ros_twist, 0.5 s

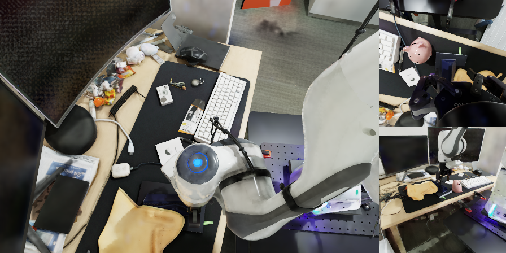R 389 94 106, -1 1 -100, -4 100 1, 88. Camera 396 226 839, 3 -46 -89, -100 -6 0

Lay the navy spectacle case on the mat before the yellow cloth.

twist: {linear: {x: 0.000, y: 0.000, z: -0.006}, angular: {x: 0.00, y: 0.00, z: 0.00}}
gripper: {position: 0.088}
